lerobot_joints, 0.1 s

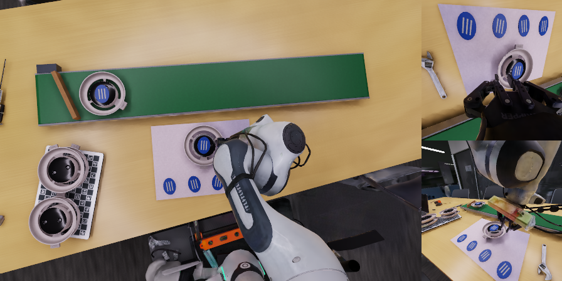R joints 23 3 -24 -139 30 140 -19, 485 39 67, 2 30 -95, 11 95 30, 32. Camera 459 171 893, 5 -10 -99, -8 -99 9
{"j1.pos": 22.9, "j2.pos": 3.4, "j3.pos": -24.1, "j4.pos": -139.5, "j5.pos": 30.3, "j6.pos": 140.2, "j7.pos": -19.2, "grip.pos": 37}

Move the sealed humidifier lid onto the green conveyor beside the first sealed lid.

{"j1.pos": 18.9, "j2.pos": 6.6, "j3.pos": -25.3, "j4.pos": -138.1, "j5.pos": 44.4, "j6.pos": 134.2, "j7.pos": -37.4, "grip.pos": 37}
